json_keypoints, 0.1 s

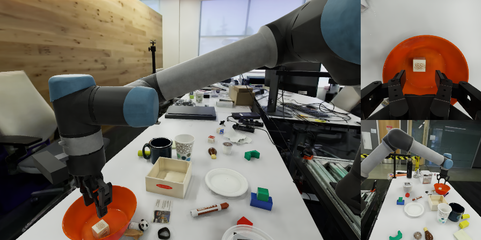R 727 288 102, 1 1 -100, 93 -36 0, 50. Camera 445 553 437, 24 -91 -34, -97 -26 1
{"arm": {"points": [725.8, 287.2, 221.5, 694.0, 300.5, 101.4, 759.2, 275.4, 101.7]}}

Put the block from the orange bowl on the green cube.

{"arm": {"points": [728.6, 285.2, 180.7, 695.8, 298.5, 60.7, 761.3, 272.8, 60.6]}}
